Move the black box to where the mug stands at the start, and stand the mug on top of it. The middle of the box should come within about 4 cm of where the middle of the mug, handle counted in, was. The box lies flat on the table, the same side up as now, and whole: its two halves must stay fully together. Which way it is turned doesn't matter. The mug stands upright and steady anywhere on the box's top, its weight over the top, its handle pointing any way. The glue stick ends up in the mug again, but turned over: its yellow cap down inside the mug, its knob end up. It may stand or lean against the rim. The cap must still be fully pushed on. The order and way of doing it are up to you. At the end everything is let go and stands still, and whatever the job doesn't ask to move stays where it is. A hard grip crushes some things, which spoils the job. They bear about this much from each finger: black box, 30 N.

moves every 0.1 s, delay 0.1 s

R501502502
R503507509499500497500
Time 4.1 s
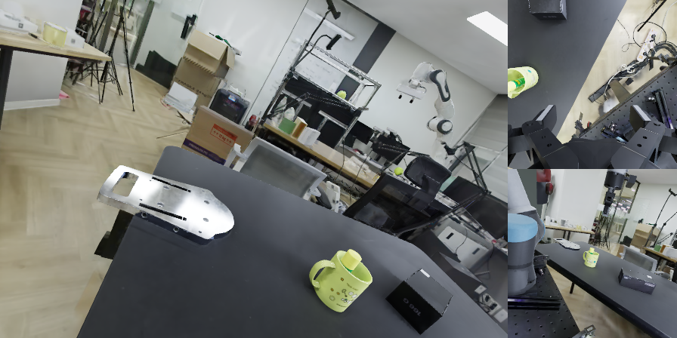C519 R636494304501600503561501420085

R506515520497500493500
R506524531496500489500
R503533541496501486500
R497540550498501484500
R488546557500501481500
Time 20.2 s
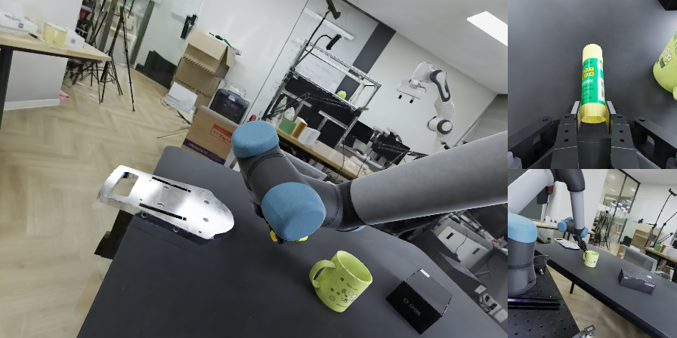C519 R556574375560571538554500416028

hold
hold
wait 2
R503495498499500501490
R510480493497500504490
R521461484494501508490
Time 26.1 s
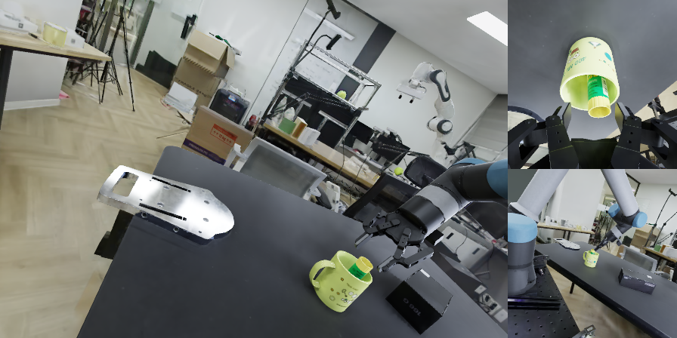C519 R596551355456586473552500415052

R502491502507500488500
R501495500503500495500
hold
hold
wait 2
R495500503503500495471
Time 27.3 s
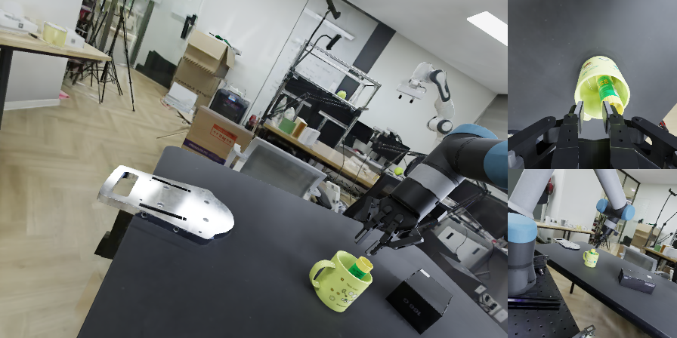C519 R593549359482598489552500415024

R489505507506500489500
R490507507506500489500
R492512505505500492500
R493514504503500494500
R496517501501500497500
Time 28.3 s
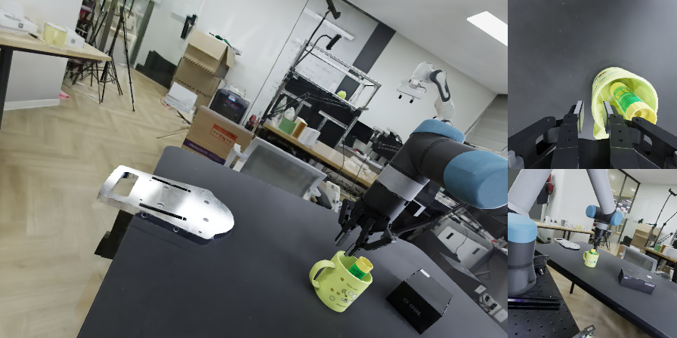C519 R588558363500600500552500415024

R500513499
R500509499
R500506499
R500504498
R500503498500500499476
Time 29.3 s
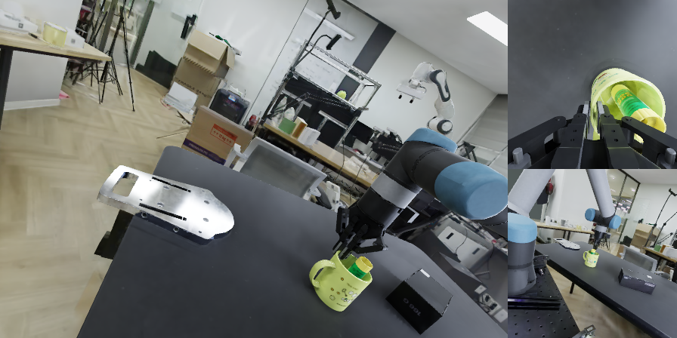C519 R588562363500600500553500415007

hold
hold
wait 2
R500496499
R500490499
R500484500
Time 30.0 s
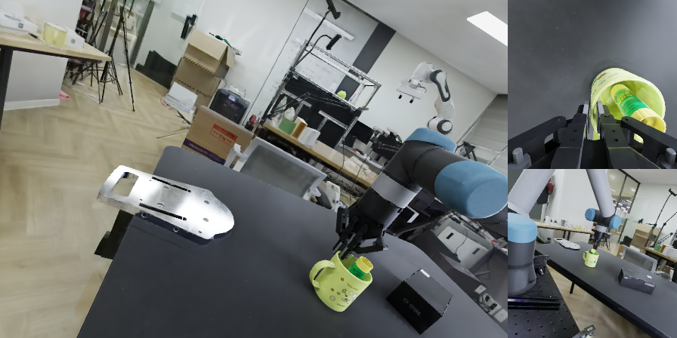C519 R588562362500600499553499415007

R500481502
R500480503
R500480503
R500479503
R500479503
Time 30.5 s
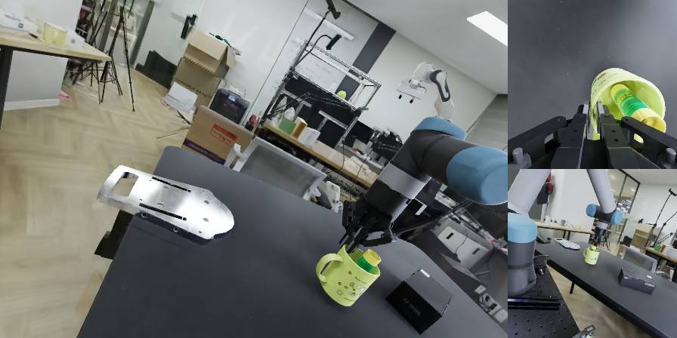C519 R588556362500600498553499415007

R500478503
R500478504
R500478504
R500479504
R500478503
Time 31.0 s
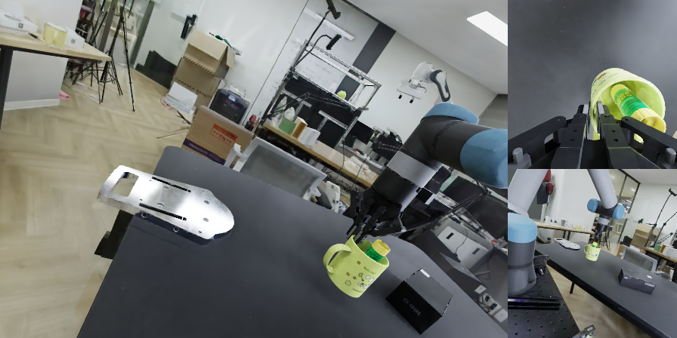C519 R588548362500600498553498415007

R500478503
R500478503
R500478503
R500484503
R500489503
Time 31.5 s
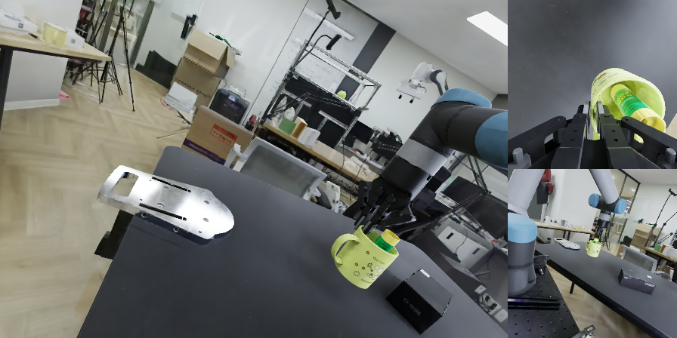C519 R588541362500600498553498415007

R500494503
R500494503
R500495503
R500495503
R500496502
R500497502
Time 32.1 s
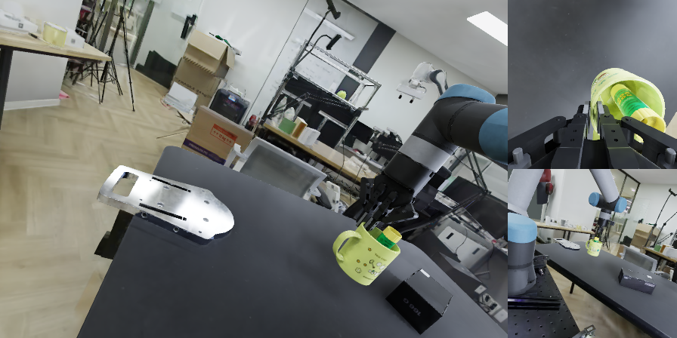C519 R588540362500600499553499415007

R500498501
hold
hold
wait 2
R514500508
R552500527
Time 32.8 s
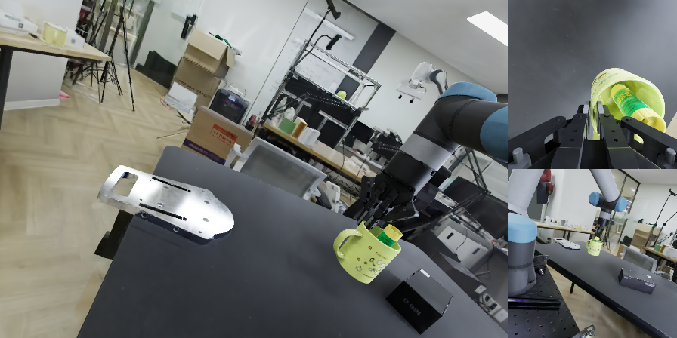C519 R588539363500600500553500415007

R604499546
R648501552
R606501532
R609503522
R606504512
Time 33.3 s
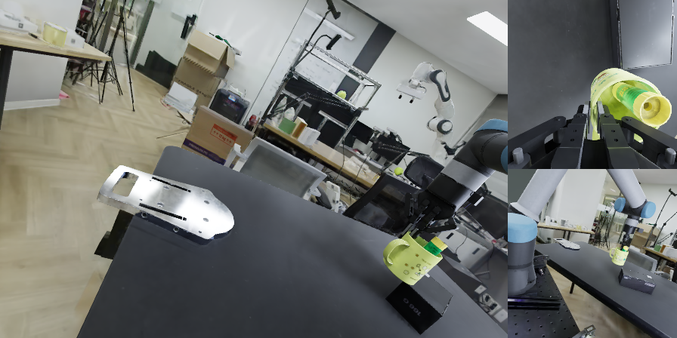C519 R632538380500600500553500415007

R611504510
R553504501
R514503499
R501504499
R500504500
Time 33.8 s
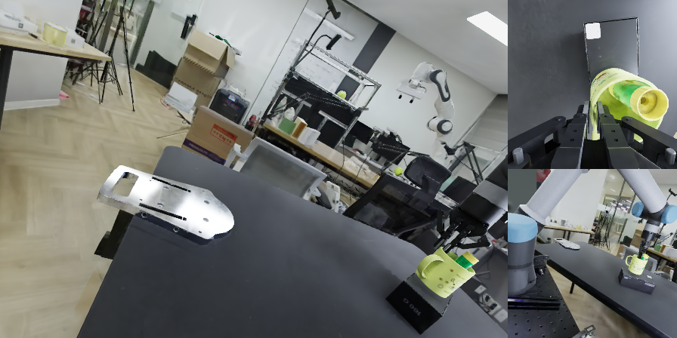C519 R661539384500600500553500415007

R500503500
hold
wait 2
R500504500
R500508500
R500510500
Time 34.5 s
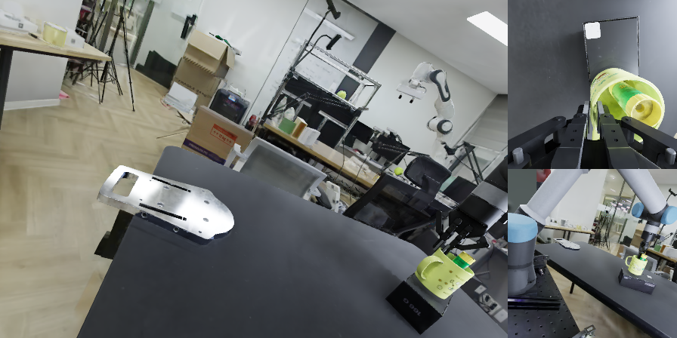C519 R661540384500600500553500415007

R500509499
R500507499
R500505499
R500503500
R500502499
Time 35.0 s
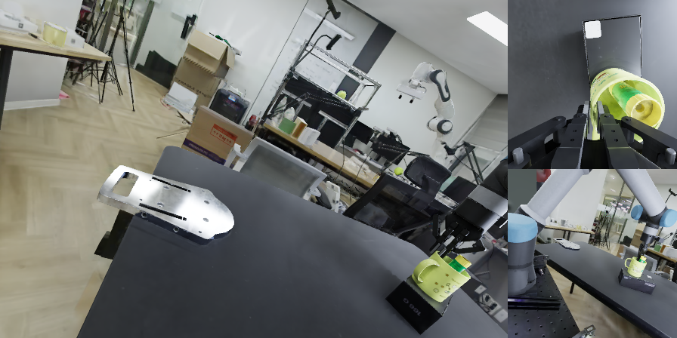C519 R661543384500600500553500415007

R500502499500500500515
R500501499500500500515
R500494500500501500515
R500488500
R500483500
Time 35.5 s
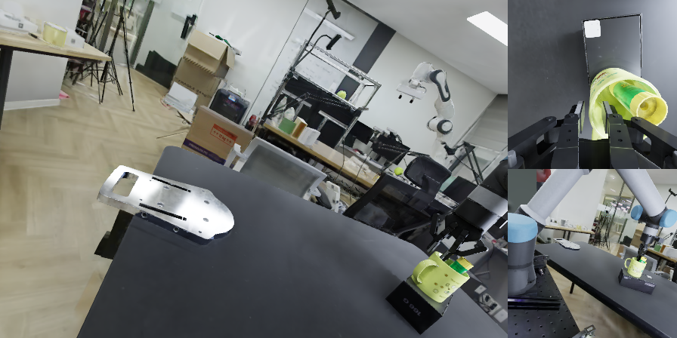C519 R661542384500600499553500415022

R500482500
R500481500
R500480501
R500479501
R501479501
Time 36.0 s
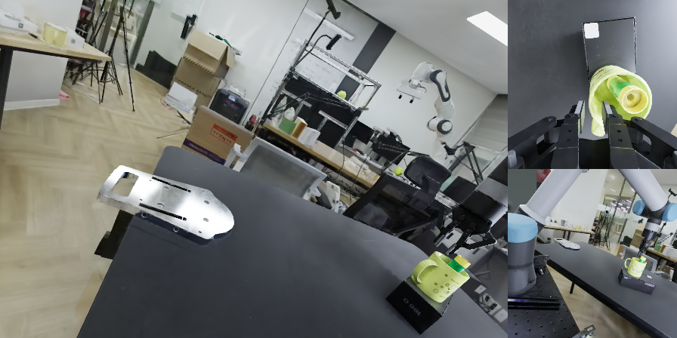C519 R661536384499600499552499415022

R501485501
R500491501
R500496501
R500496501
R500497501
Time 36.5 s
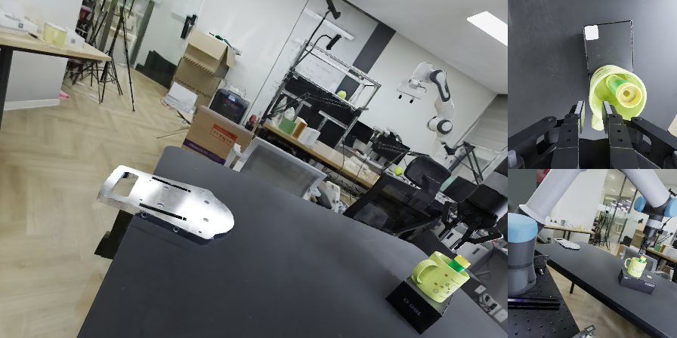C519 R661532384500600499552499415022

R500498500
hold
hold
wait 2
R522496499500508502500
R571486494499528506500
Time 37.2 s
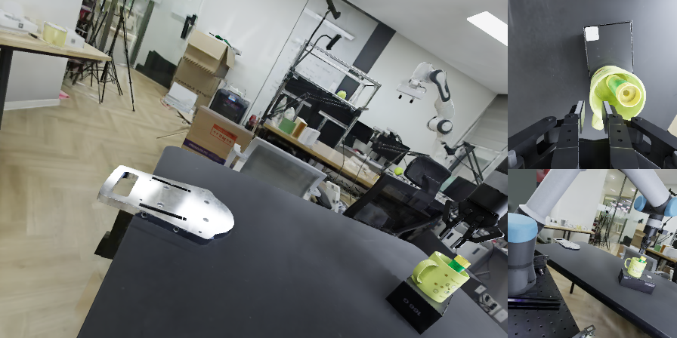C519 R662531384500600500552500414022

R614477485497545509500
R608479481497543509500
R558490488498523505500
R516500496500507502500
R500503501
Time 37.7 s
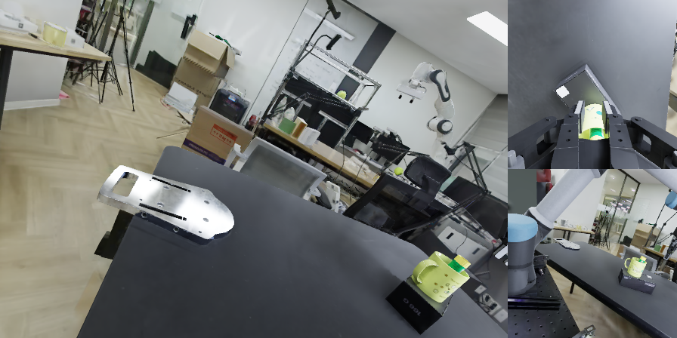C519 R697523380490599499506500400022

R501503500
R501502500
R500503500
R500503500
R500502500
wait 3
R500508501500503500500
R499526503500511502500
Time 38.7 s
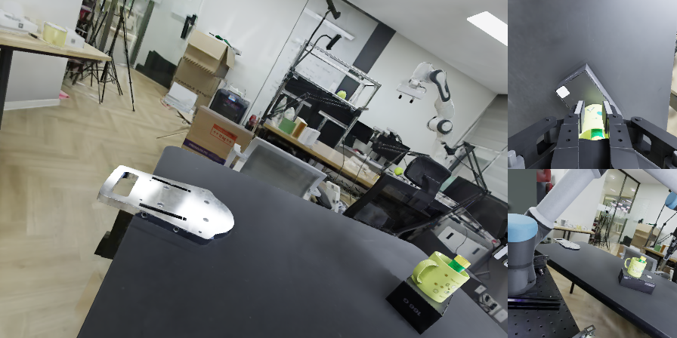C519 R697524380489599500506500400022

R498549505501521504500
R496566505502529506500
R493570502502531507500
R492561500501528507500
R493541499500519505500
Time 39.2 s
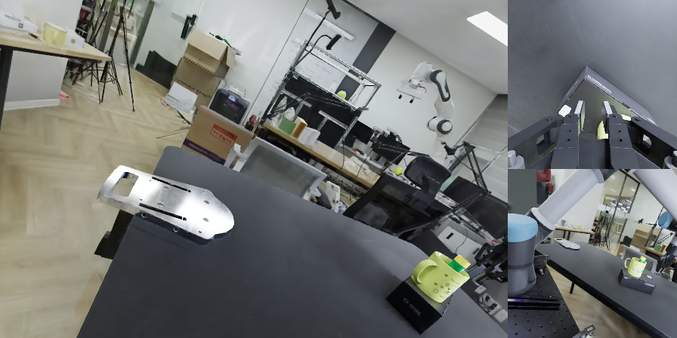C519 R695547381483598507470501405022

R497519499500509502500
R499506499
hold
hold
hold
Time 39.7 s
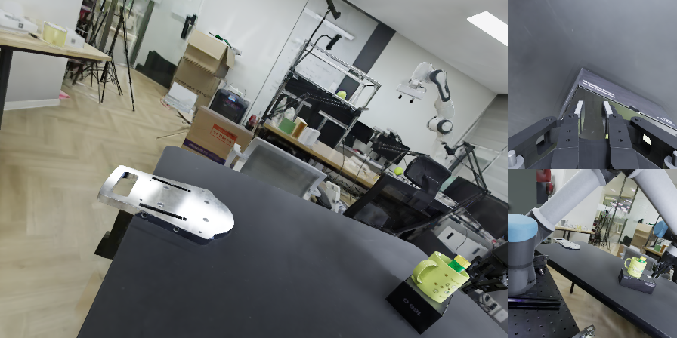C519 R694555381481598509458500409022

hold
R500506500500500500540
R500511500500500500540
R500516500500500500540
R500516500500500500540
R500517500500500500537
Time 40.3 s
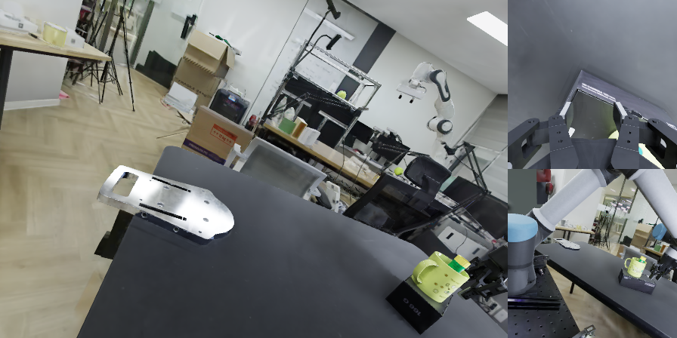C519 R694559381481598509458500409054

R500517499499500500526
R500517499499500500514
R500517500
R499517500
R499518500
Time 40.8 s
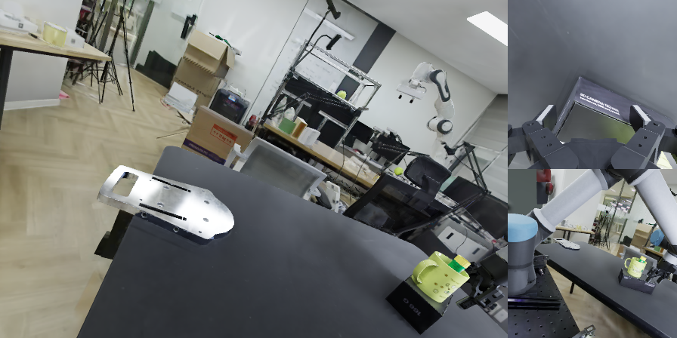C519 R694566381481598508458500409085

R499517500
R499517500
R495515501
R492513501
R487508500
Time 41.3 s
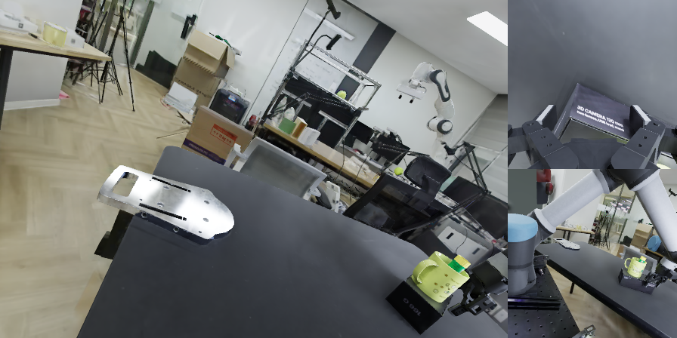C519 R693573381481598508458500409085

R484504498
R483501498
R483499498
R483498497
R482498496
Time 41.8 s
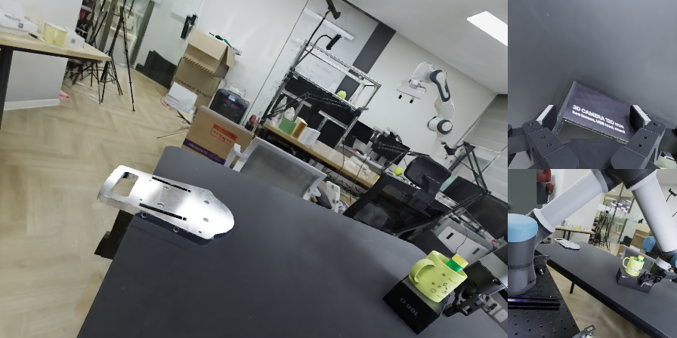C519 R687575380481598508458499409085

R483497497
R483497497
R482497497
R482497497
R482496497
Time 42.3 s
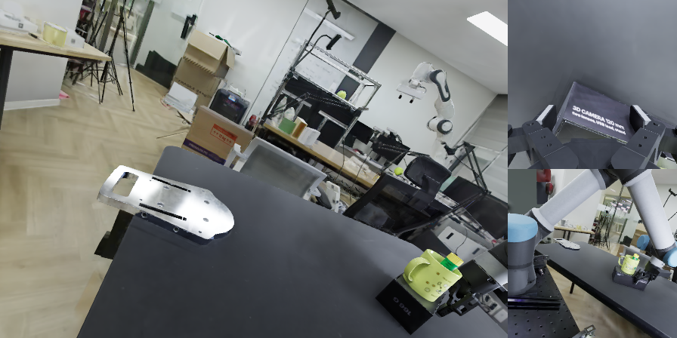C519 R680576378481598508458499409085

R483496497
R482497497
R482497497
R482497497
R483496497
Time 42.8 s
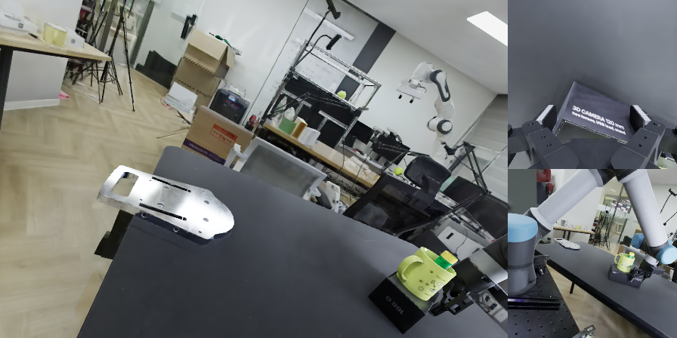C519 R673576375481598508458499409085

R483497497
R482497497
R482497497
R482496497
R483497497
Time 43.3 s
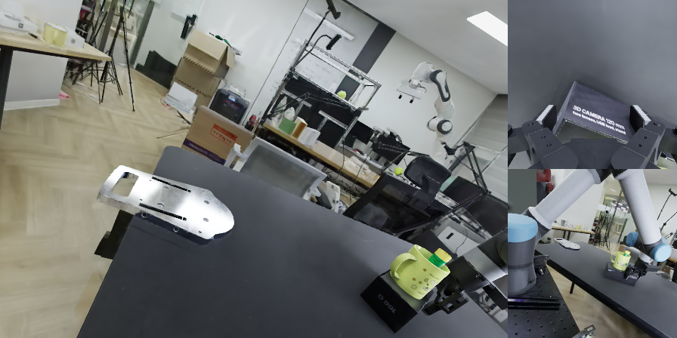C519 R666576373481598508458499409085

R482497497
R483497497
R482497496
R483497496
R482497497
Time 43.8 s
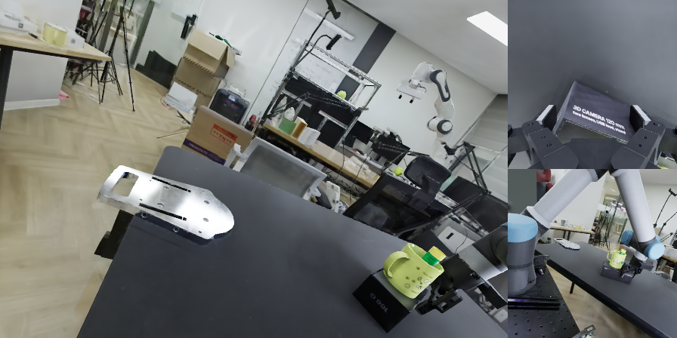C519 R659576371481598508458499409085

R482497497
R482497497
R482497496
R483497497
R483497497
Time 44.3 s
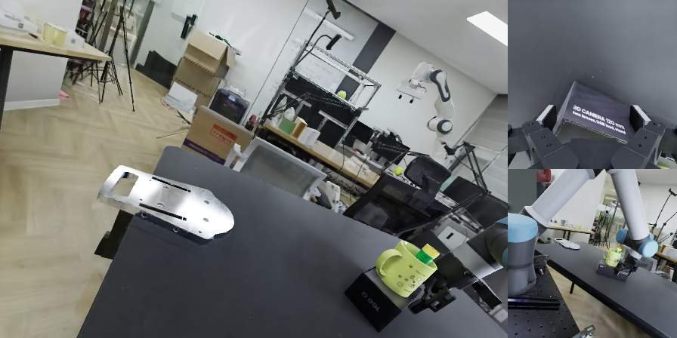C519 R652576369481598508458499409085

R483497497
R482497497
R482497497
R482497497
R483497496
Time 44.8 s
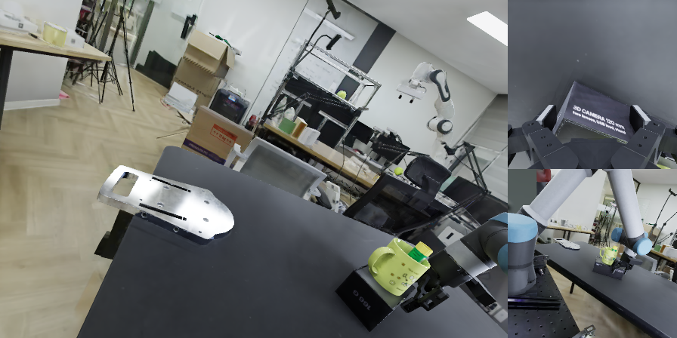C519 R645575367481598508458499409085

R482497496
R482497496
R482497497
R483497497
R483497497
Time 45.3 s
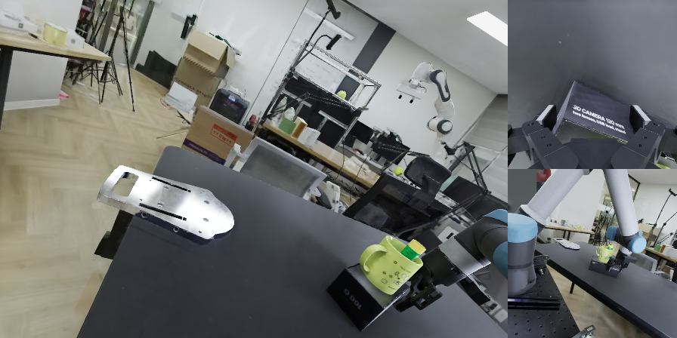C519 R637575365481598508458499409085

R483497496
R483498496
R482498496
R482498497
R482497496
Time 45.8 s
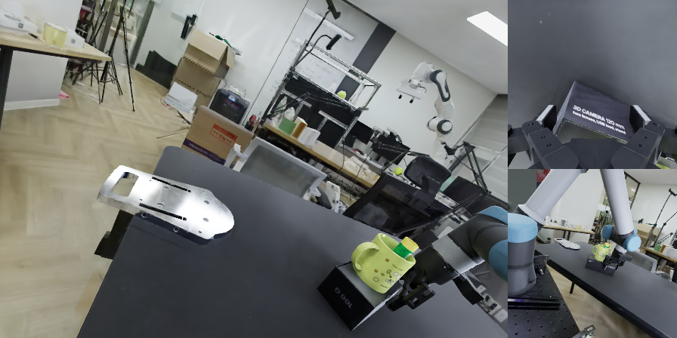C519 R630575363481598508458499409085

R483497496
R483497496
R483497497
R482497497
R482497496
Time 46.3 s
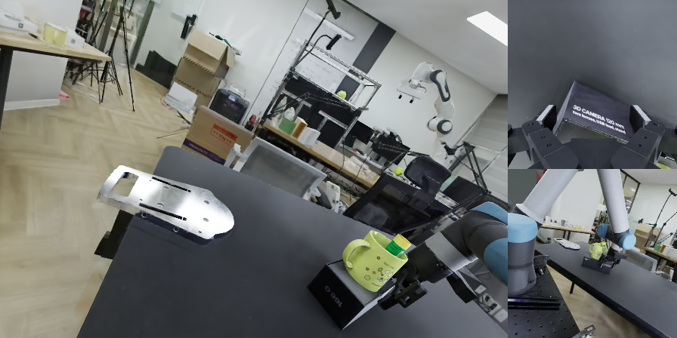C519 R623575361481598508458499409085

R482498496
R483498496
R483498497
R483497496
R483497496
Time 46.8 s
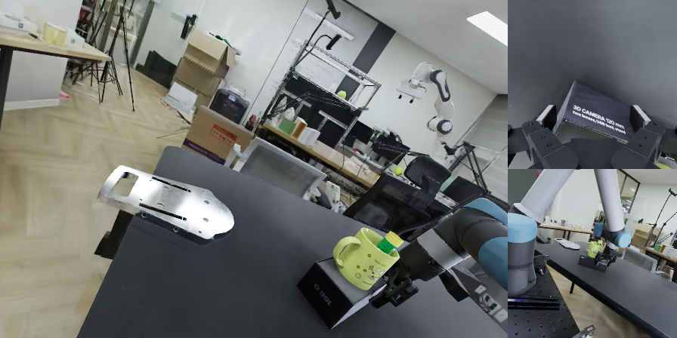C519 R616575358481598508458499409085

R483498496
R483498496
R483498496
R492494497
R501491498
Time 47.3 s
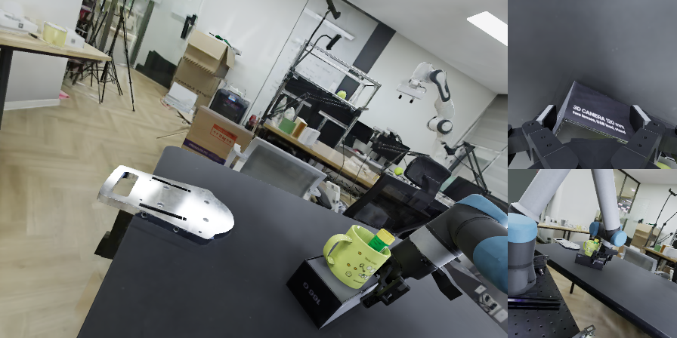C519 R609575356481598508458499409085

R508487497
R509486497
R509485496
R508484497
R508484497
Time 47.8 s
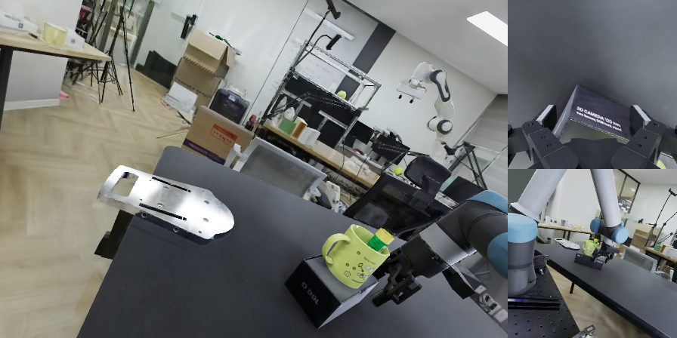C519 R612571355481598508458499409085

R508484497
R509484497
R509483497
R506488498
R503493500
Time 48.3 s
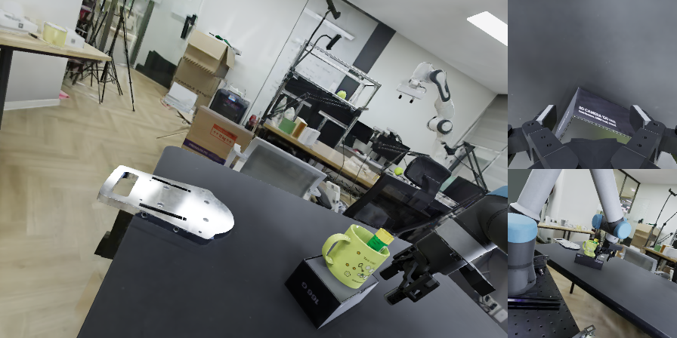C519 R616565353481598508458499409085

R500497501
R500498501
R500498501
R500498502
R500498501
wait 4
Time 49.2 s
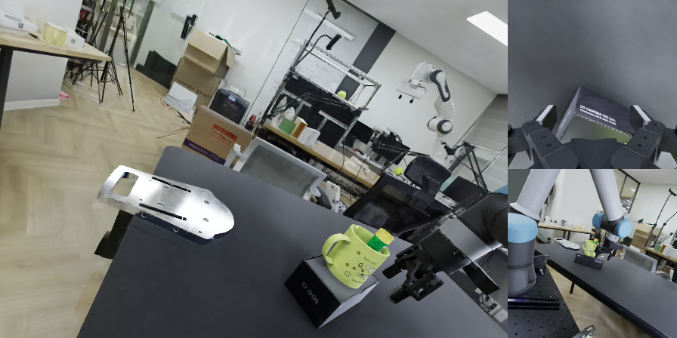C519 R616564353481598508458500409085

hold
hold
hold
hold
hold
